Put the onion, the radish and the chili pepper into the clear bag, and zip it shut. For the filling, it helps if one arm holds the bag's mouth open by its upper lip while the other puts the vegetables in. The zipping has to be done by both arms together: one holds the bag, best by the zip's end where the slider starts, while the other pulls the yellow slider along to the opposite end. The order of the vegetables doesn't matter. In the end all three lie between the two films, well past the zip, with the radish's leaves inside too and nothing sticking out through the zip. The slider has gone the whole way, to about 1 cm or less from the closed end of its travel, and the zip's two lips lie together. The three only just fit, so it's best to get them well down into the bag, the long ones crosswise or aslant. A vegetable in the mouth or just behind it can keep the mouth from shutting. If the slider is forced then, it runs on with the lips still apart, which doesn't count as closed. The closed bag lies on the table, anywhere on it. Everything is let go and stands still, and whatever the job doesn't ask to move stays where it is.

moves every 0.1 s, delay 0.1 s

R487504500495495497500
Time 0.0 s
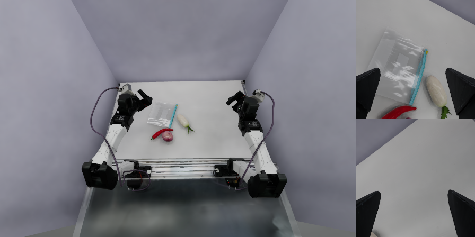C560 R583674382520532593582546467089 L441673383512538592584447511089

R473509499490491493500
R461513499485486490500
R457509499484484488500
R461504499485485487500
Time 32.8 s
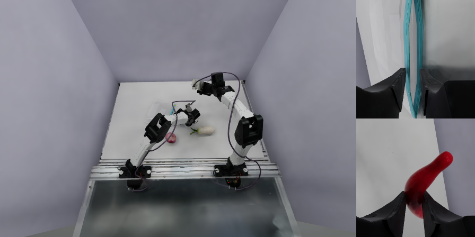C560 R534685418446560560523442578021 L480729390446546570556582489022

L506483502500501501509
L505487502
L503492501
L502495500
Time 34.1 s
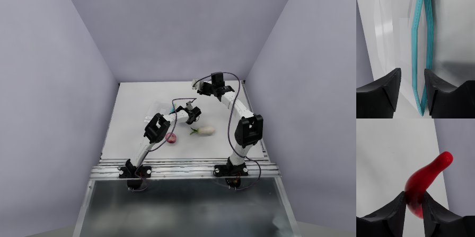C560 R534685418446560560523442578021 L481724391446546570556582489033

L487509504
L485508506
L489506506
L488504508
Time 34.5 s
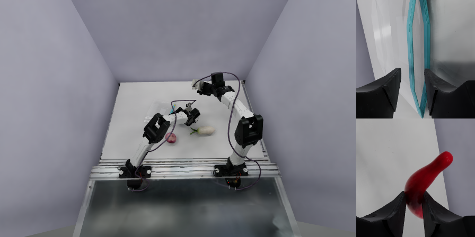C560 R534685418446560560523442578021 L480726390447546571553583486033

L487504508
L485505507
L486505506
L490504505
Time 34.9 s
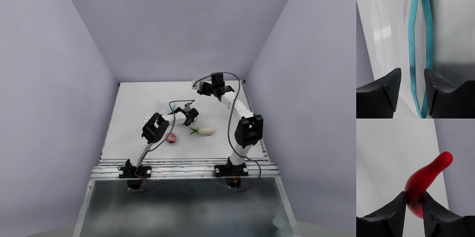C560 R534685418446560560523442578021 L478727391447546572554583486033

L493503504
L495503503501499499491
L495504502500499499491
L495505502500499499489
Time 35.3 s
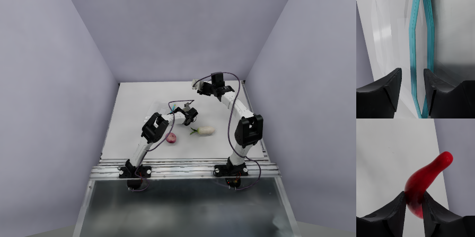C560 R534685418446560560523442578021 L477727391448545572554583487028

L496506502500499499495
L496507502500499499492
L497508502500499499495
L497508502
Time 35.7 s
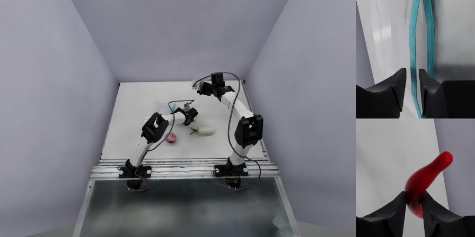C560 R534685418446560560523442578021 L477727391448545572554583487018

L497508502
L497508502500499499493
L497508502500499499493
L497508501500499499495
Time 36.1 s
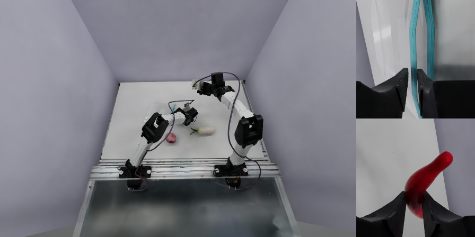C560 R534685418446560560523442578021 L477727392448545572554583487011

L496508501
L495508500
L495507499
L497506499499500501493
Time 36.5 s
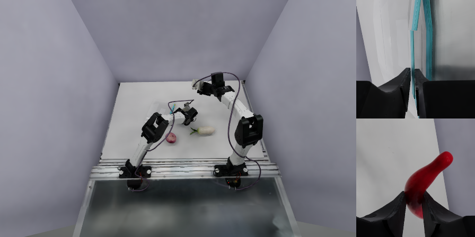C560 R534685418446560560523442578021 L477728392448545572555583488007

L499504498499500501493
L500504498
L501503499
L501503499
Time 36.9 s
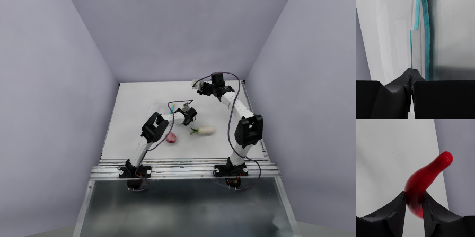C560 R534685418446560560523442578021 L476729392447545572555583488002

L501503499
L501502499
hold
hold
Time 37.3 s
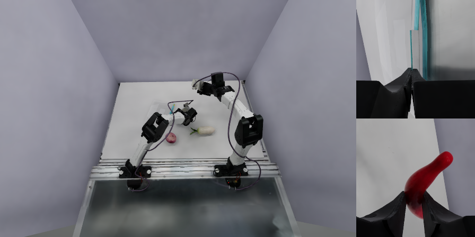C560 R534685418446560560523442578021 L476729392447545572555583488002

hold
hold
L500492500
L500485500
L498476498497503493499
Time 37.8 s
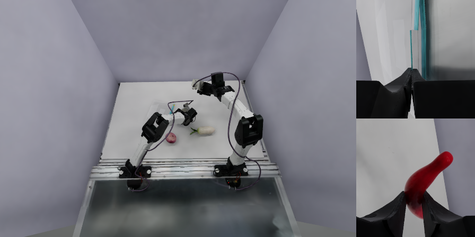C560 R534685418446560560523442578021 L476729392447545572554583487002

L496468496496505485499
L495459493494508478499
L495450495495509473499
R489497491500497500490 L498453499497509472499
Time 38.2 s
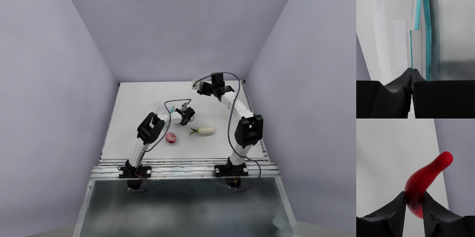C560 R534685418446560560523442578021 L473725389453555569560577479002

R477495481500494500490 L501464499496509475499
R468493472500491500490 L502474496495510478499
R459490466500488501490 L502479494494510480499
R458491464500488500490 L500478493495511480499
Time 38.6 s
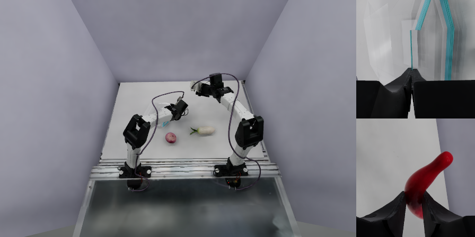C560 R529684413444559558519442579021 L470715388470567569574562472002

R461495465499488500490 L500474494496511480499
R461499464498488499490 L499473493496512481499
R461501464497487499490 L500473492495514483499
R461502463497487499490 L499476490494515484499
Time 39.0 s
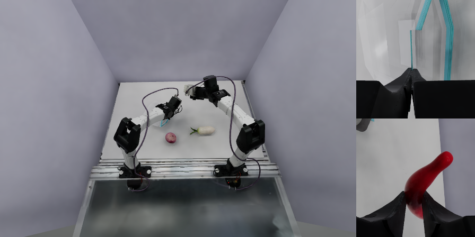C560 R518680404437557552511440579021 L467710386486574565580548463002

R462503463497487499490 L497478487494517485499
R462503462497487499490 L495479485493517486499
R462503462497487499490 L495479483493517486499
R462503462497487499490 L496479483493518486499
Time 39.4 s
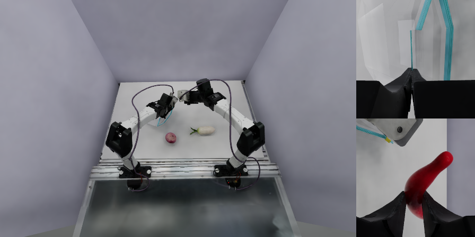C560 R506679395431558545502440580021 L464705384502580561580535452002

R462505461497487498490 L496480482493518486499
R463505461497487498490 L496480481493518486499
R463507461497488498490 L497480480493519486499
R464507462498488498490 L498479480493519486499
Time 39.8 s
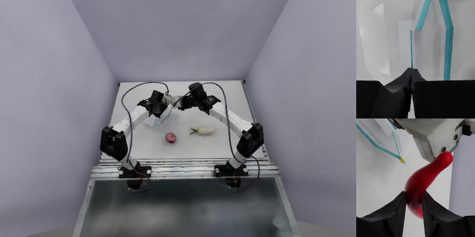C560 R494679384426558535491440580021 L460701381517583553577522441002

R464507463498488498490 L499476481494519485499
R464508464498489498490 L503477486497515487499
R464509465498489498490 L507477492501512489499
R464510467498489498490 L510480495503509492499
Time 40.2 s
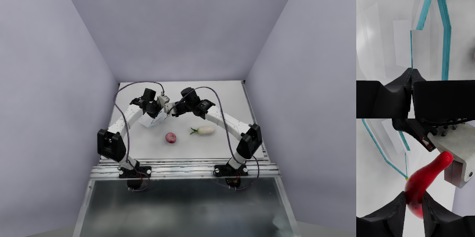C560 R483679373423558526481440578021 L456700377529586542572510431002

R463512469498489498490 L510481497504507493499
R461514471498490498490 L508481500505505494499
R460515473498490498490 L508481501505504494499
R467511481499493499490 L507482502505503495499
